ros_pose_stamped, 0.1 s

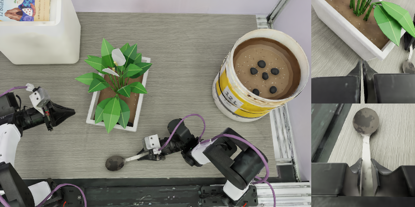R 140 12 21, -24 93 -28, 97 24 -3, 15. L 276 245 134, 43 -88 -21, -83 -48 27, 0. Camera 3 0 1054, 31 -4 -95, -1 -100 4
right_pose: {position: {x: 0.1399, y: 0.0116, z: 0.0208}, orientation: {x: -0.498, y: -0.625, z: -0.360, w: 0.481}}
right_gripper: {position: 0.0149}
left_pose: {position: {x: 0.2764, y: 0.2449, z: 0.1337}, orientation: {x: 0.713, y: -0.313, z: 0.481, w: 0.403}}
left_gripper: {position: 0.0000}

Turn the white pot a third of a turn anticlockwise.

right_pose: {position: {x: 0.1411, y: 0.0113, z: 0.0136}, orientation: {x: -0.502, y: -0.619, z: -0.349, w: 0.493}}
right_gripper: {position: 0.0000}
left_pose: {position: {x: 0.2902, y: 0.2364, z: 0.1183}, orientation: {x: 0.639, y: -0.397, z: 0.515, w: 0.410}}
